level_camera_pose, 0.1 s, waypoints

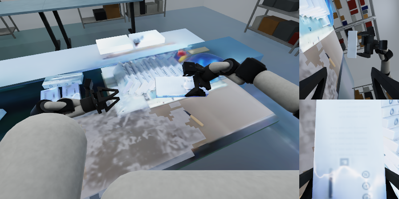R 155 419 485, -60 77 23, -4 -32 95, 88. L -139 425 434, 90 -1 43, 13 -95 -29, 63. Base. Camera 591, 0 72 69, 100 1 0
R539605371440577523496468595088 L465606358590499543513405471063 B500500500

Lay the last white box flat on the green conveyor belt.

R532605371440577523496468595071 L470605359593499537513406467063
